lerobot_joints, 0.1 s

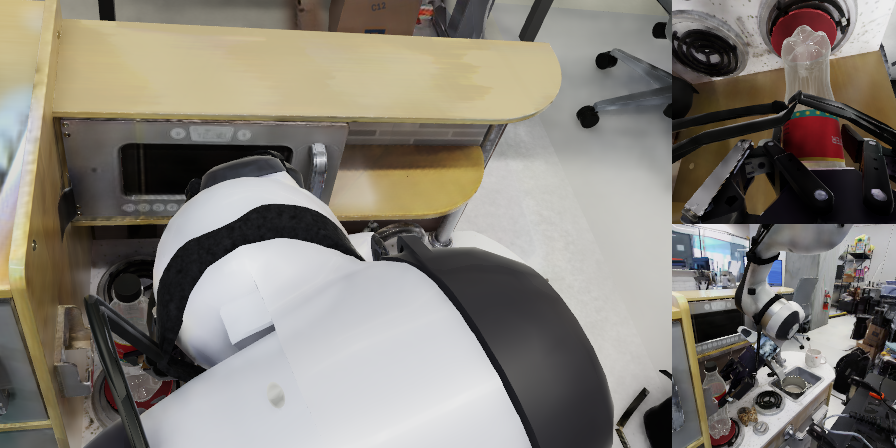R joints 37 49 -29 -109 102 123 -141, 608 239 160, 18 71 -68, -97 24 -1, 62. Camera 155 205 949, 61 -23 -76, -14 -97 18
{"j1.pos": 37.1, "j2.pos": 49.0, "j3.pos": -28.7, "j4.pos": -109.0, "j5.pos": 101.6, "j6.pos": 122.7, "j7.pos": -140.7, "grip.pos": 73}

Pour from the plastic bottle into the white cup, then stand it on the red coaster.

{"j1.pos": 37.4, "j2.pos": 48.5, "j3.pos": -29.0, "j4.pos": -109.4, "j5.pos": 101.5, "j6.pos": 123.0, "j7.pos": -140.8, "grip.pos": 100}
